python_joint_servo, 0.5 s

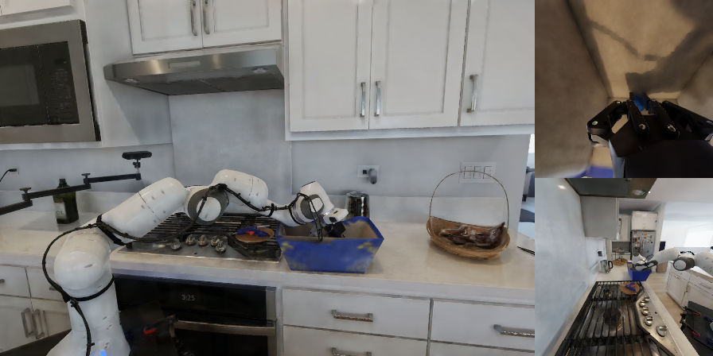R joints -5 60 -5 -54 -26 133 52, 854 -192 21, 28 -43 -86, 73 68 -10, 20. Camera 51 -812 519, 54 82 -17, 83 -55 -3
arm.servo_j([-0.089, 1.043, -0.093, -0.944, -0.462, 2.314, 0.914])
arm.gripper.move(0.020)

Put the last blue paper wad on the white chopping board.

arm.servo_j([-0.087, 1.028, -0.093, -0.963, -0.461, 2.314, 0.916])
arm.gripper.move(0.000)
